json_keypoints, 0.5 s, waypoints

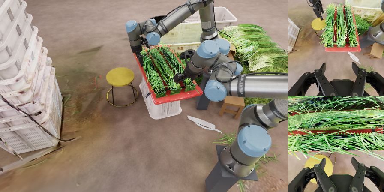R 551 -325 479, -20 -8 -98, -37 93 0, 88. L 268 16 623, 16 -40 -90, -93 -38 1, 88. Camera 406 787 1291, 8 -69 -72, -99 -11 0
{"right": {"points": [574.6, -316.2, 596.7, 571.1, -375.3, 479.2, 530.8, -275.5, 479.5]}, "left": {"points": [249.5, 64.2, 731.6, 218.7, -4.1, 623.5, 318.3, 36.7, 622.9]}}

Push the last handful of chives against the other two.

{"right": {"points": [574.2, -314.4, 549.6, 570.8, -373.5, 432.2, 530.5, -273.7, 432.5]}, "left": {"points": [249.2, 64.7, 731.1, 218.2, -3.8, 623.2, 317.8, 37.0, 622.4]}}
